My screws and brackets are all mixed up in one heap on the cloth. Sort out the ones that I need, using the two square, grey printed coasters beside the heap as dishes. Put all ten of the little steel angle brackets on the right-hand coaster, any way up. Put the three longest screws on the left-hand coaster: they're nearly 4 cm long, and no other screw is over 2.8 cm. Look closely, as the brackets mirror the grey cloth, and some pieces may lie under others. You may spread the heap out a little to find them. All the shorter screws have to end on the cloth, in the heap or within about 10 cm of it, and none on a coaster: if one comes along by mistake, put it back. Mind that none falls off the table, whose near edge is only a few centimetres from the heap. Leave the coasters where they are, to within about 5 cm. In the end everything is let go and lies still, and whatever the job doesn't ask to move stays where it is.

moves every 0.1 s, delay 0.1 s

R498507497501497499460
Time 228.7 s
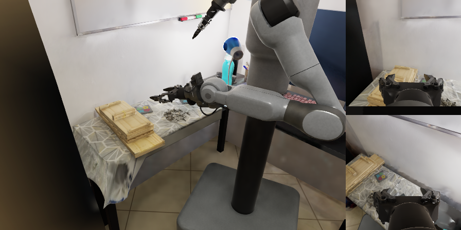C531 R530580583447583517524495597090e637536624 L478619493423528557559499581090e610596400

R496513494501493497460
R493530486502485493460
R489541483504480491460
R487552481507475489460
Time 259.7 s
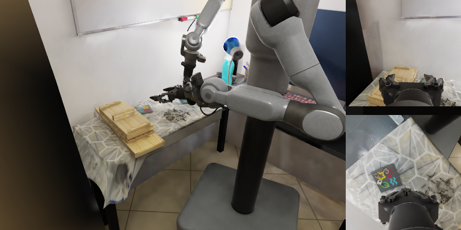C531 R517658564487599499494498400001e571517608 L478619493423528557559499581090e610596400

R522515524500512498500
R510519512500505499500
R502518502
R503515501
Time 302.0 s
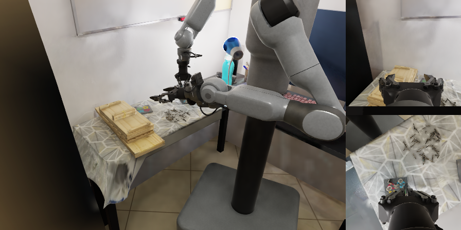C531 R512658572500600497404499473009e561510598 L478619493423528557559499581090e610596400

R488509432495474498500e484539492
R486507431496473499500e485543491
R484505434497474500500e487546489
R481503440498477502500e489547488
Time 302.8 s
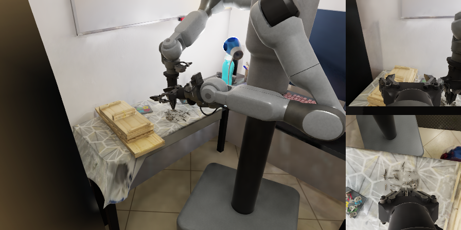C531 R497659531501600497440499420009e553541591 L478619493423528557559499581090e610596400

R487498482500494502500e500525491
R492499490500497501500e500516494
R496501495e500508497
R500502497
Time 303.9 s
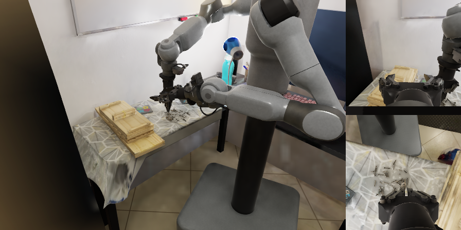C531 R493660524498600498446497416009e552551588 L478619493423528557559499581090e610596400

R507523496
R505520499
R503515500
R501509501
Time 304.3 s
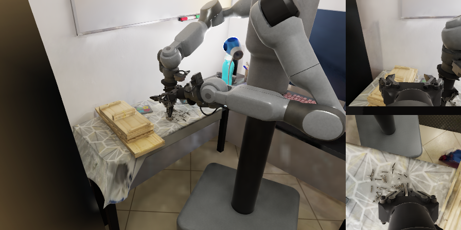C531 R495667523498600498446497416009e553555586 L478619493423528557559499581090e610596400

R501506500
R501504500
R501504500
R500503501500500500491e503507500
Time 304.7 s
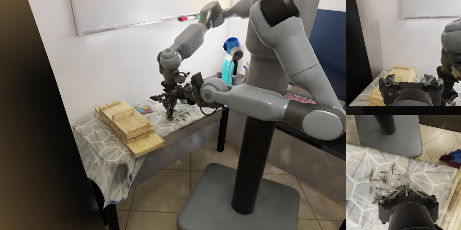C531 R495669523498600498446497416009e553556586 L478619493423528557559499581090e610596400

R500502501500500500491e503507501
hold
hold
hold
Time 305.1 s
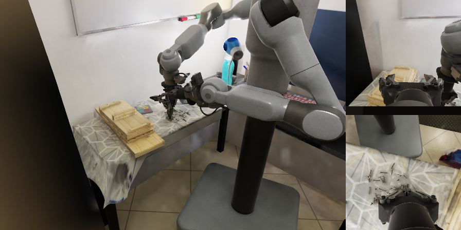C531 R495669523498600498446497416001e553557586 L478619493423528557559499581090e610596400

hold
R500496501
R500491501
R499481501
R496472501
R492474503
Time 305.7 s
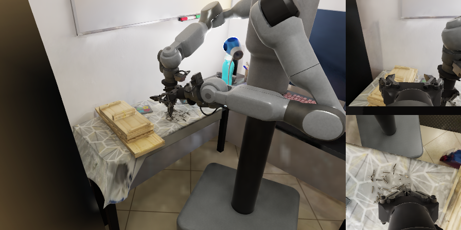C531 R495664524499600498446498416001e553555587 L478619493423528557559499581090e610596400

R490479504
R494489502
R496494500
R499498499
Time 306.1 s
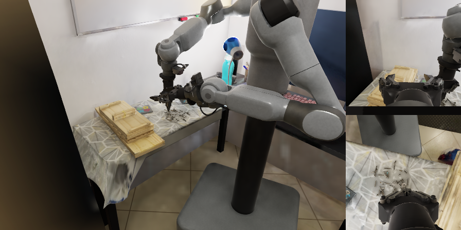C531 R493659525498600498446498416001e553552589 L478619493423528557559499581090e610596400

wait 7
R489499505498503501500
R478499511497506503500
R457499523494512506500
R445499531491517507500
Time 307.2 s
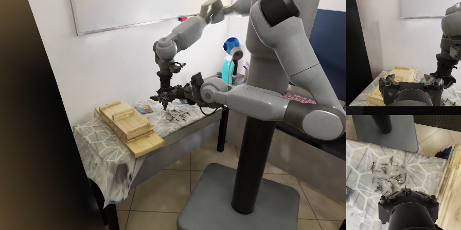C531 R484657528493600493441491420001e554552589 L478619493423528557559499581090e610596400

R438500537490520507500
R438502537490519507500
R452510528493515506500
R465517520495511504500
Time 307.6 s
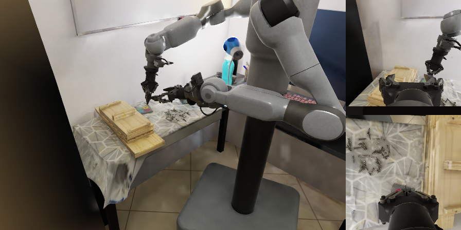C531 R462657541481597485426476437001e555555589 L478619493423528557559499581090e610596400

R485524506497505501500
R496525502
R502521498
R503518499
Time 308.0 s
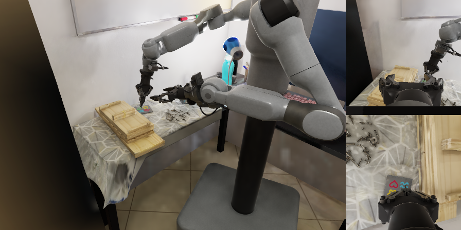C531 R455664545478596482422472444001e554559585 L478619493423528557559499581090e610596400

R502511500500500500514
R503507499500500500510
R502504500500500500507
R502503500
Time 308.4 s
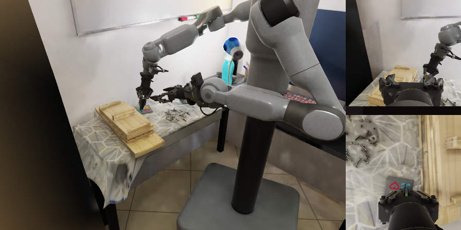C531 R456667545478596482422471444010e554561584 L478619493423528557559499581090e610596400

R502503500
R502503500
R502502501
hold
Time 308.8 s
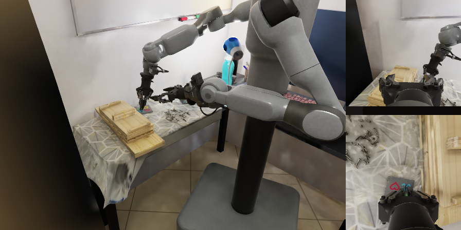C531 R456667545478596482422471444010e554561584 L478619493423528557559499581090e610596400

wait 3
R500494500
R500488500
R505480497501496499500
R509473495502493499500
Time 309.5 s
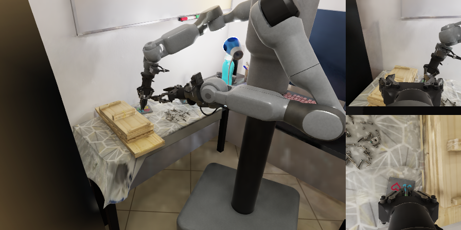C531 R457666544479596482423473443010e554560586 L478619493423528557559499581090e610596400

R530477485506482497500
R551485479510473495500
R564493473512467494500
R567496471512465493500
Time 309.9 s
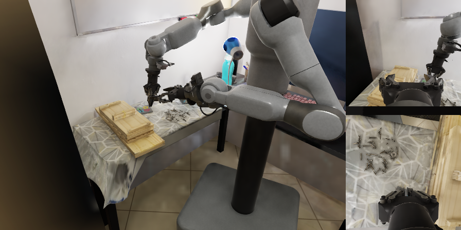C531 R472659537489599488441483421010e555554590 L478619493423528557559499581090e610596400

R553497477509472495500
R538497481507479497500e496496497
R519498491504489498500
R506499494501497499500
